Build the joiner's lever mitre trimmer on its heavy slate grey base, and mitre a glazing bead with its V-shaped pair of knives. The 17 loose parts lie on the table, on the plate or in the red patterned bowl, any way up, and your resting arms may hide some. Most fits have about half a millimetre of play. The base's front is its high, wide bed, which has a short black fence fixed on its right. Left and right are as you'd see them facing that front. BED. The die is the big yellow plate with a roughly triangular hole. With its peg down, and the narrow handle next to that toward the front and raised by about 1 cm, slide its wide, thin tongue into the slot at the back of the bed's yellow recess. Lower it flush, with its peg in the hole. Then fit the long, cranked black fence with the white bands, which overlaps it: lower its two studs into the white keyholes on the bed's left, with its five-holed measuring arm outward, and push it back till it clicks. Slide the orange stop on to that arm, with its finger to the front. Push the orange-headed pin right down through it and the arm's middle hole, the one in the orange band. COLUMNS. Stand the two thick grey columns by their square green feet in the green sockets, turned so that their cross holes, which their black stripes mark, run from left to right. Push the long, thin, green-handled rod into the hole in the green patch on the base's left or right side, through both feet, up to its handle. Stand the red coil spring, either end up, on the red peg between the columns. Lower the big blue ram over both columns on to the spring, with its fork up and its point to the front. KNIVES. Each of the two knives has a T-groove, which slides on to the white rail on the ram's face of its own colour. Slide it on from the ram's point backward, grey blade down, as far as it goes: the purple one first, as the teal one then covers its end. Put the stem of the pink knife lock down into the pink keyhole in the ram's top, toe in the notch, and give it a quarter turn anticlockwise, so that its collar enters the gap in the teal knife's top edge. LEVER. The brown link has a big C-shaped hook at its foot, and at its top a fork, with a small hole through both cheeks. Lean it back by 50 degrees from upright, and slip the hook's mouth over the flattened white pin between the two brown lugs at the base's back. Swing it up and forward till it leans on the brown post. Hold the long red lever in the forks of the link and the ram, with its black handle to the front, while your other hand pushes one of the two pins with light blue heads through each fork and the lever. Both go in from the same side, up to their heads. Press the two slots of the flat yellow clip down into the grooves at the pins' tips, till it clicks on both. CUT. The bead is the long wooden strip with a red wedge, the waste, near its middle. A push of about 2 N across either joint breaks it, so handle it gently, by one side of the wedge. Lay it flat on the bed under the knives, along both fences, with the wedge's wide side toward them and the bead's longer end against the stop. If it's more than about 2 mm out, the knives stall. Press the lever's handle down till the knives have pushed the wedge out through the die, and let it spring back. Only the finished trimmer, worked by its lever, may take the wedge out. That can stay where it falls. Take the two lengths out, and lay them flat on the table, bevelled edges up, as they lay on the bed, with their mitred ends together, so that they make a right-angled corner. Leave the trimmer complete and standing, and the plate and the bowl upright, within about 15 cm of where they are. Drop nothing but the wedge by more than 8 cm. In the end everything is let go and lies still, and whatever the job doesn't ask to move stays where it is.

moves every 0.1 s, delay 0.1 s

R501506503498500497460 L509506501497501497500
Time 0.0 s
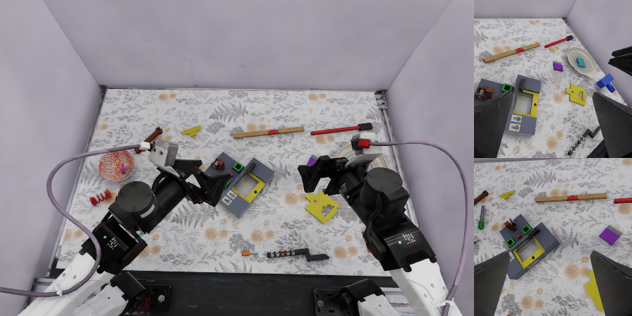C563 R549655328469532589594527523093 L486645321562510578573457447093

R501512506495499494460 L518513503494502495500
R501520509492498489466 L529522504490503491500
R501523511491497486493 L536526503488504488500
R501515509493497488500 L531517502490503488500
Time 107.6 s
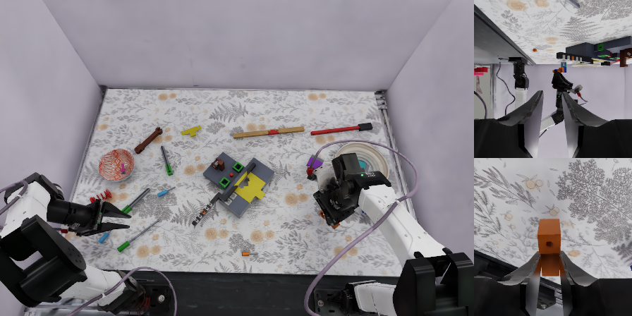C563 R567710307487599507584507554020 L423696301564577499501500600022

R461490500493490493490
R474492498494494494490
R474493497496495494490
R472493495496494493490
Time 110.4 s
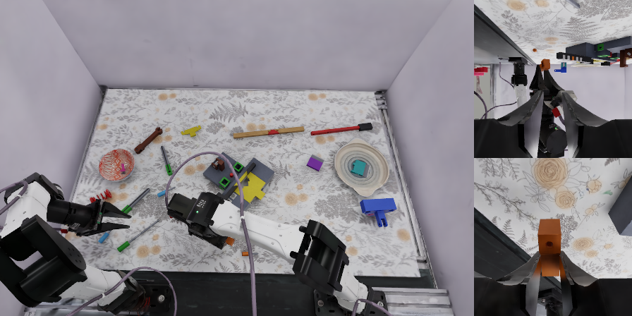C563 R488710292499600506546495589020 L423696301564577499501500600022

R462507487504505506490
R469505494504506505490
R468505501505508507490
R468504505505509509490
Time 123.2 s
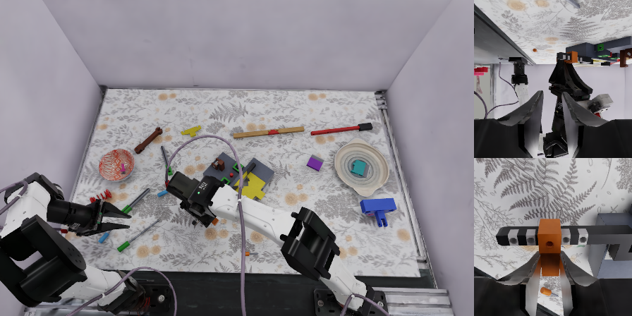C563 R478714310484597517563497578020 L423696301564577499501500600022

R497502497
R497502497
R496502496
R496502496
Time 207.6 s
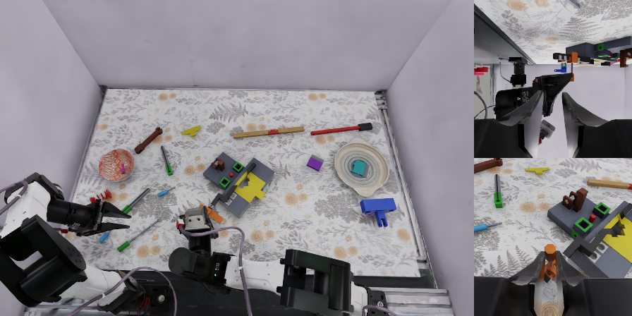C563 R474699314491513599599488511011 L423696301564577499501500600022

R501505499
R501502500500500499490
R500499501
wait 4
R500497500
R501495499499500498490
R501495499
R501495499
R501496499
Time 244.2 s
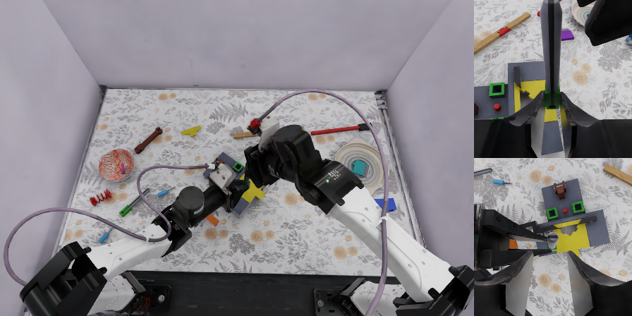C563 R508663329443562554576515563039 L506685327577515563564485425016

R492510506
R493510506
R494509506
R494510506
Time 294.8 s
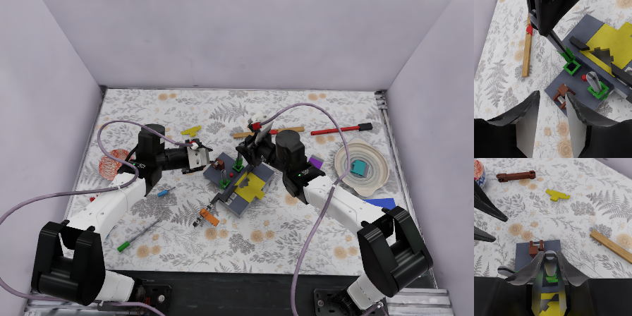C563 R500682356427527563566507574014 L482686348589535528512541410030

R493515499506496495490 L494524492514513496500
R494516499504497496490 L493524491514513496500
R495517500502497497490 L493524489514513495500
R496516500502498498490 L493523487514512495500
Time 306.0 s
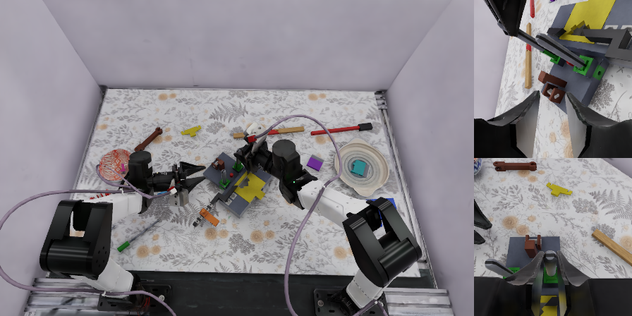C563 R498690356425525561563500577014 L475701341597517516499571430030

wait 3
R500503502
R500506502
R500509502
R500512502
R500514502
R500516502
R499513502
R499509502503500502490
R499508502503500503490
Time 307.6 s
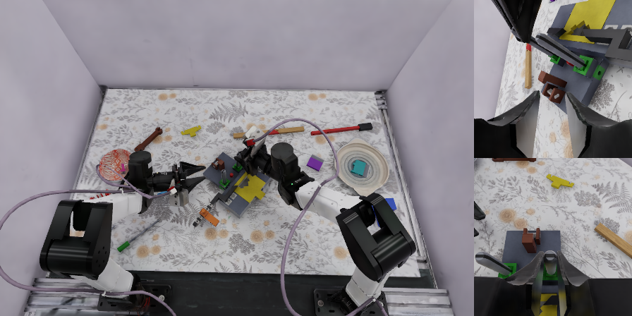C563 R499696356425527561563500578014 L475701341597517516499571430030

hold
hold
R500498500500500500514
R500498500500500500508
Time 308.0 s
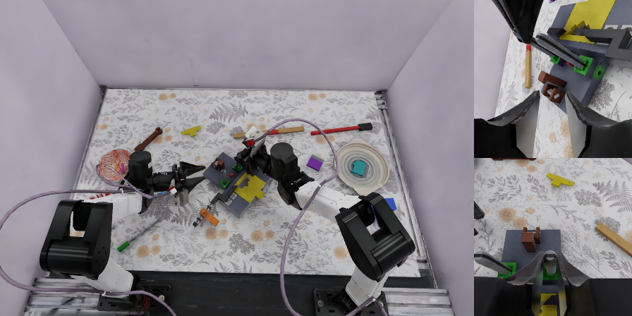C563 R499696356425527560563500578014 L475701341597517516499571430030

R500498500501500500507
R498490504504500503500
R497483507507501504500
R497483507507501504500
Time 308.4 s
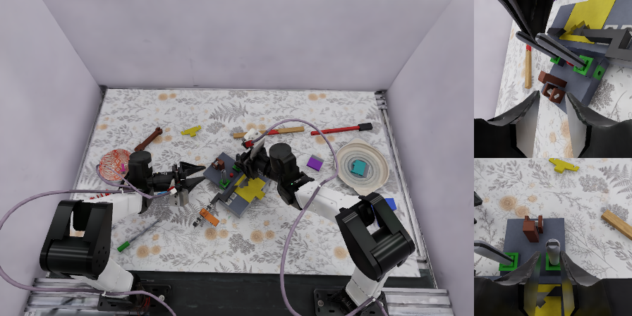C563 R499700354426534558563503578021 L475701341597517516499571430030

R497483507507501504500
R497484506507501504500
R498486506506501504500
R499490504504501503500
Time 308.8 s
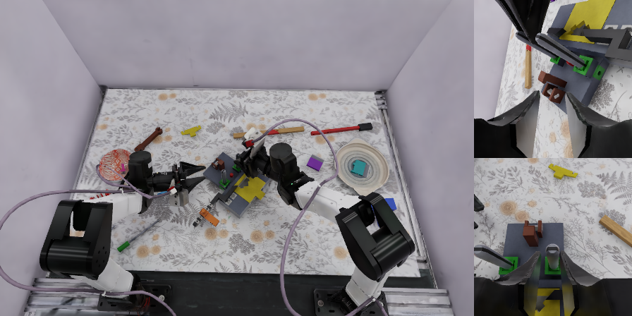C563 R499698355425530559562501578021 L475701341597517516499571430030

R500495502
hold
hold
R502502499
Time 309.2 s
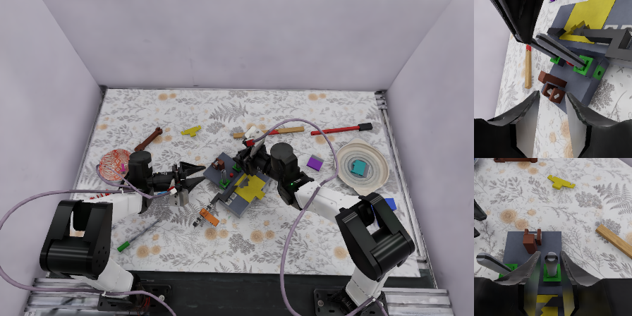C563 R498696355425526560562500578021 L475701341597517516499571430030

R501502500
hold
hold
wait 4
R500499500500500500517
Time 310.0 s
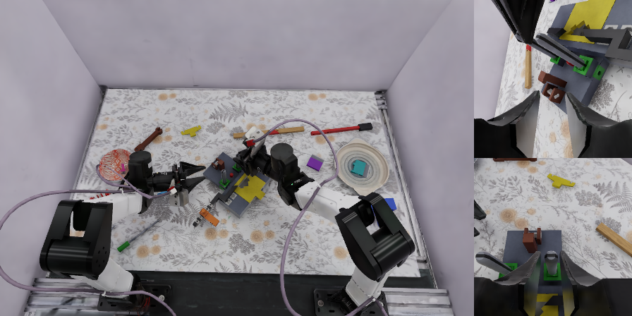C563 R498696355425527560563500578021 L475701341597517516499571430030

R500498500501500500517
R500498500501500500513
hold
hold
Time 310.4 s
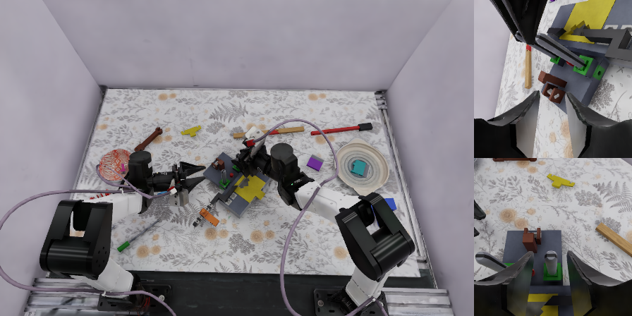C563 R498696355425527561563500578038 L475701341597517516499571430030

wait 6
R504498498 L497498501496498500505
R509497496 L495497502493496500505
R514495493 L492498503488493501500
R516493492 L489498504484490501500
R517493492 L485497504481487501500
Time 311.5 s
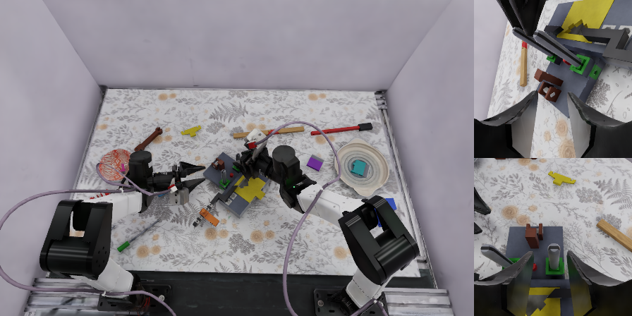C563 R500696353425527561563501578038 L475702341597519517500566425035

R518494492 L483498504479486500500
R518497493499500501500 L482500503477485500500
R516499493498499501500 L482502502476484499500
R513501493496498502500 L482502500475483499500
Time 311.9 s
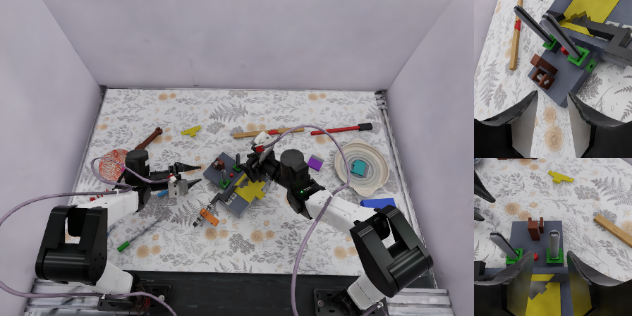C563 R504693349425526561564501577038 L471703341594524523508551414035

R511502493494498504500 L482501500475483499500
R511504492492497505500 L482501499475482499500
R511505491490497507500 L482501499475482499500
R512505489488496508500 L482501497476481498500
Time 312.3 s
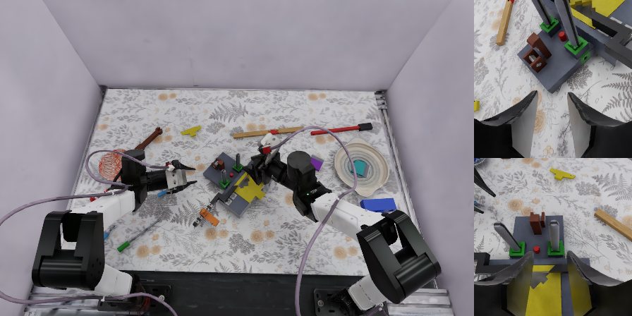C563 R507693347424526560563505578038 L467705341590531530520530407035

R512504487486496510500 L482501497476481498500
R513502483484495512500 L482500497477481498500
R514501480483495513500 L482501496477481497500
R516499475480494515500 L482500496477480497500
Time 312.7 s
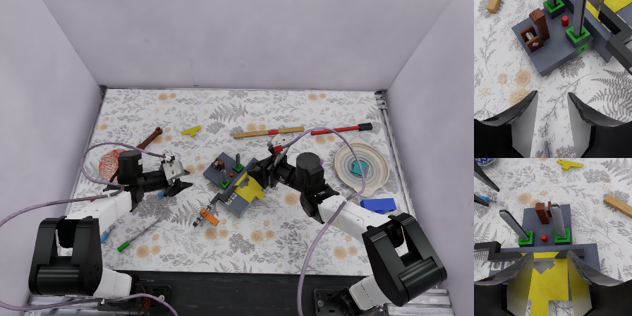C563 R511694343421526555561519577038 L463707339585539535535509407035

R516499472479493516500 L482499496478480497500
R516498470478493517500 L483498495478480497500
R515498469477492516500 L483497495479480497500
R513497470479492515500 L484497495479479497500
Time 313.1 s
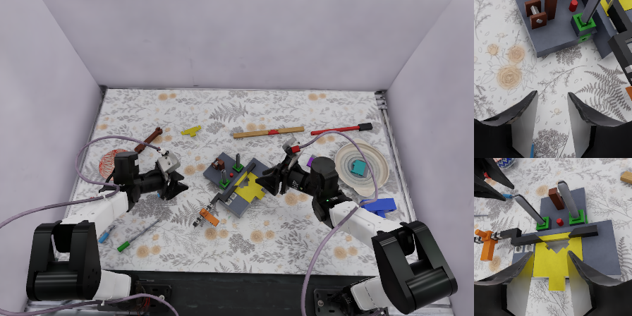C563 R517695336416524549554541573038 L458709337579547539550488414035

R512495473481492513500 L484497494480479497500
R510496476484493511500 L484497494481479497500
R509497478485493510500 L484496495481479497500
R507498481487494508500 L484496495482479497500
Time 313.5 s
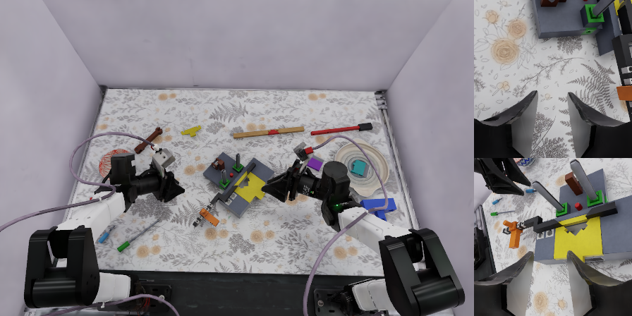C563 R521693329412521542546558568038 L455710335573554542563470428035

R507499484488495507500 L485496495482479497500
R506499487490496506500 L485496494483479497500
R506500489492496505500 L485495494484479498500
R505501492494497504500 L485495494484479498500
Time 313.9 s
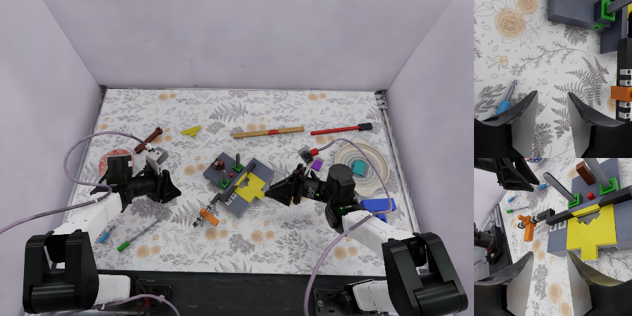C563 R522692325409519537540566563038 L451711332566561543574457447035

R503501495495498502500 L486494495485479498500
R503501497496498502500 L486494495486478498500
R503501498497498501500 L486495495486478498500
R503502498497498501500 L486495494486478498500
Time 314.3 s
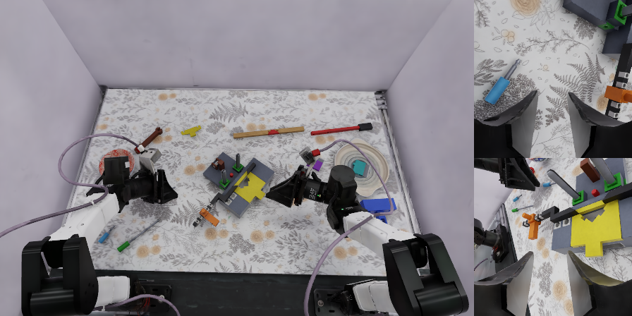C563 R522692324408518536538569562038 L448712329559568543580450468035

R503503499497499501500 L486496494486478498500
R502503499 L486496494487479498500
R501503499 L487494496489480498500
R500503499 L488494497491482499500
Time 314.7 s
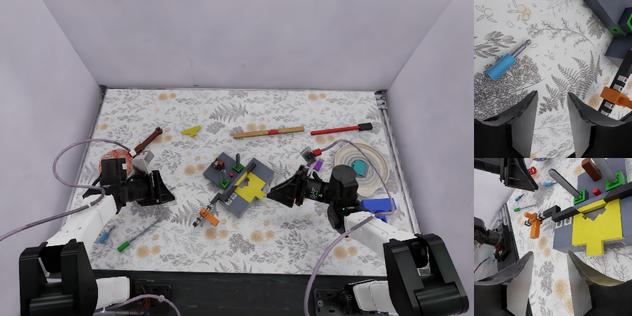C563 R523692324408517535537570562038 L445713326553574542583446491035

R500504500 L489493498492483499500
R500504500 L489494498492483499500
R500504501 L489494498492483499500
R500503501 L490494500495487500500
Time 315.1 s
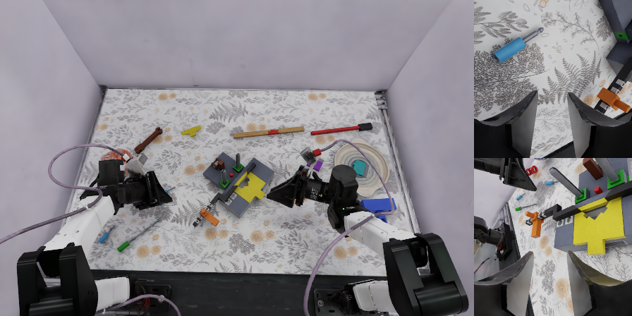C563 R523692323408517534536570561038 L443713324548578541583445509035

L493493502498491501500
L494493504501494501500
L495492505502495501500
L495492506503496501500
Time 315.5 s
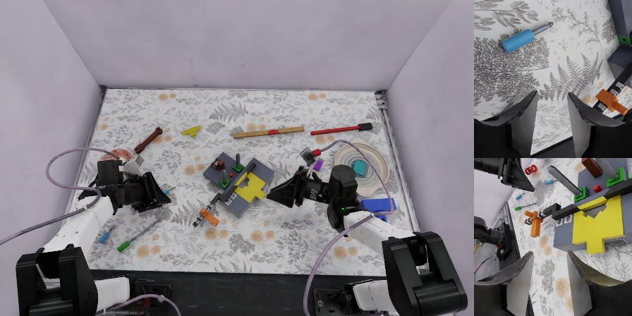C563 R523692323408518534536571561038 L442713323545580540582445517035

L495493506503497501500
L496494505503497501500
L497496504
L498498503
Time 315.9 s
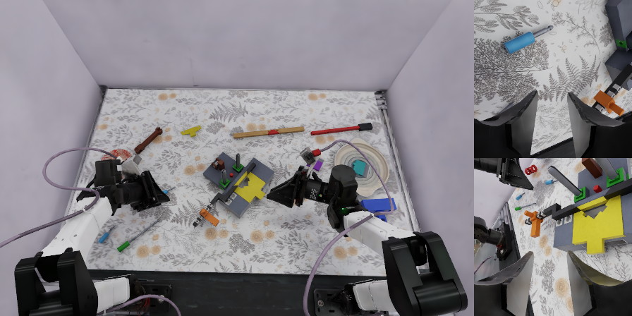C563 R523692323408518534536571561038 L441711324543580542582446519035

L499499502
hold
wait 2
L497501498496495499500
L494501494492488499500
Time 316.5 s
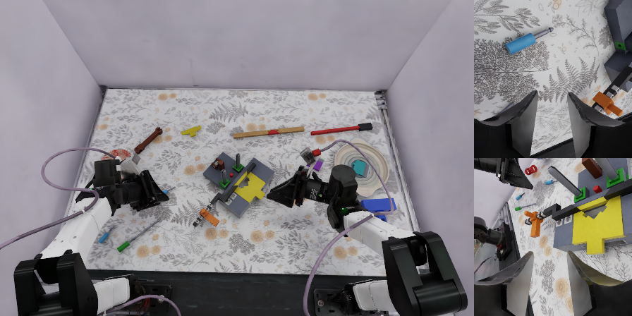C563 R523692323408518534536571561038 L441711324543579543582446520035

L491502491488482498500
L490502486485479498500
L490502483483477498500
L490503481482476498500
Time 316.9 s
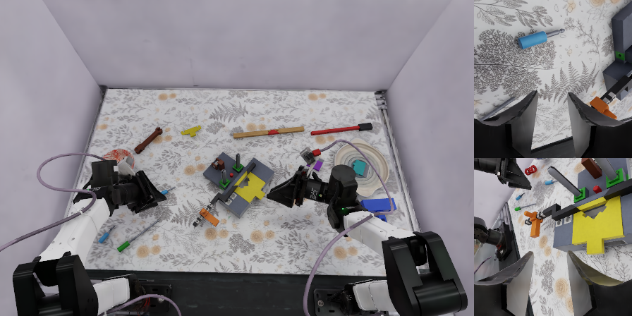C563 R523692323408518534536571561038 L438711323537582543577447536035

L490503481482475498500
L489503481482475498500
L489503480483475499500
L489503480483474499500
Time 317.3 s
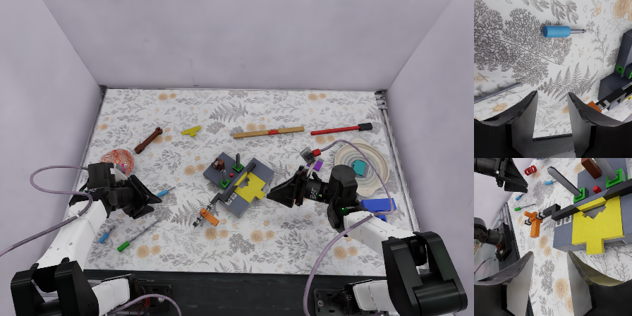C563 R523692323408518535536571561038 L435711320528588539565453559035

L489503479483474500500
L489503478483474500500
L488504477483473500500
L488503477483473500500
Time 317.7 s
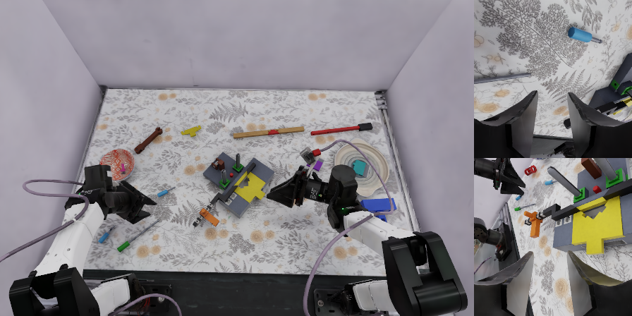C563 R523692323408518535536571561038 L432711316520592533549461578035

L487503477484473501500
L488504476484473501500
L488504475484473502500
L487503474484473502500
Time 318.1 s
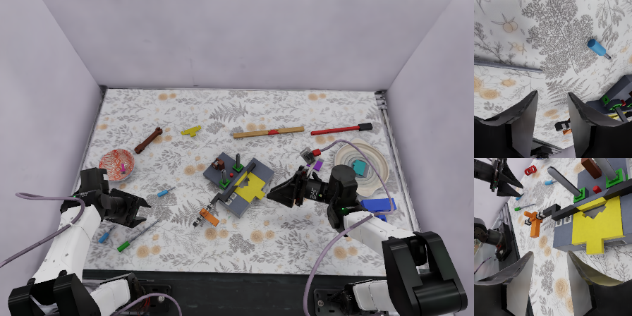C563 R523692323408518535536571561038 L428711313512596527528471592035

L487504473484473503500
L487504472484472503500
L487503473485473504500
L487503472485474504500
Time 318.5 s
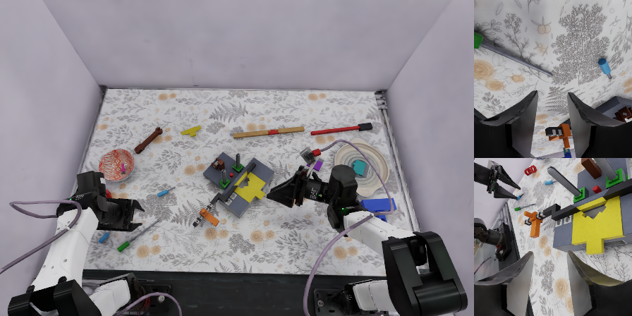C563 R523692323408518535536571561038 L424711308503598519504481598035

L487504472486475504500
L488504472486476504500
L488503471487476505500
L489504470486477505500
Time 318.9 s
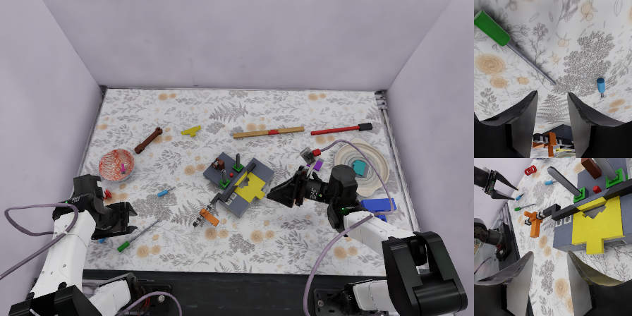C563 R523692323408518535536571561038 L420711305496599512482487598035

L488504469486477506500
L488505468486477506500
L489505468486478506500
L490505469487480505500
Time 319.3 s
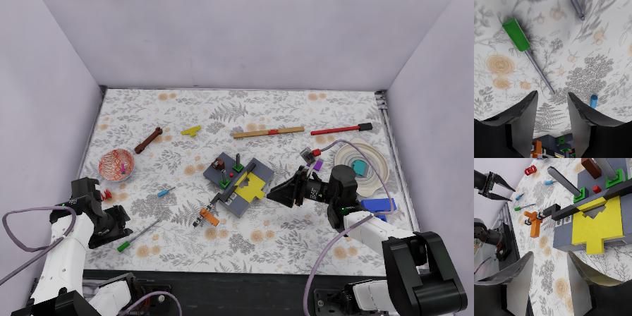C563 R523692323408518535536571561038 L416711301490599505462491592035

L494506472488485504500
L495507473488488503500
L496507473489489503500
L498507474489492503500
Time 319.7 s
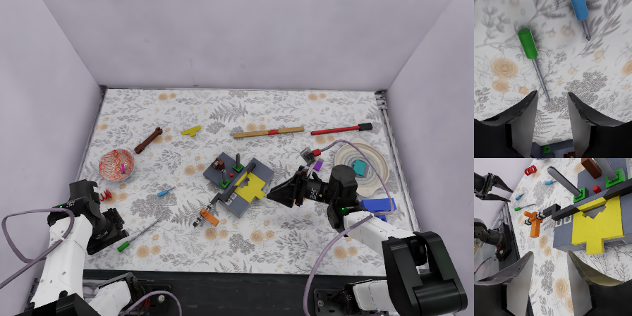C563 R523692323408518535536571561038 L413711299486599500449493586035

L498507474489492502500
L499509473489493502500
L499511473489493502500
L500513473489493502500
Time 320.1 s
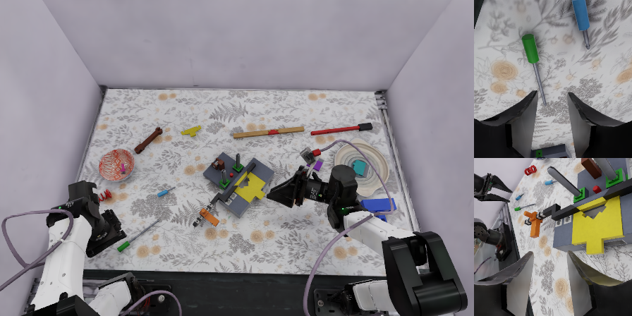C563 R523692323408518535536571561038 L412710297483599498443492582035

L501511475489495501500
L502510477490497500500
L502508479490498500500
L503508479490499500500
